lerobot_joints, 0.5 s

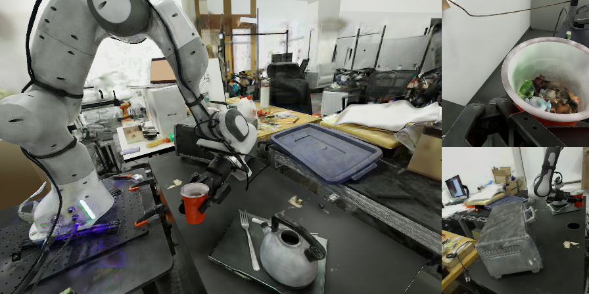R joints -14 36 -3 -117 -36 89 -15, 277 -252 128, -87 -37 -32, -38 93 -4, 67. Camera 176 -647 485, 42 80 -42, 86 -50 -8
{"j1.pos": -14.2, "j2.pos": 36.4, "j3.pos": -2.7, "j4.pos": -117.3, "j5.pos": -36.3, "j6.pos": 89.3, "j7.pos": -15.1, "grip.pos": 75}

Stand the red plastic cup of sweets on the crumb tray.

{"j1.pos": -11.7, "j2.pos": 27.4, "j3.pos": -4.4, "j4.pos": -134.8, "j5.pos": -72.5, "j6.pos": 106.1, "j7.pos": -19.0, "grip.pos": 75}
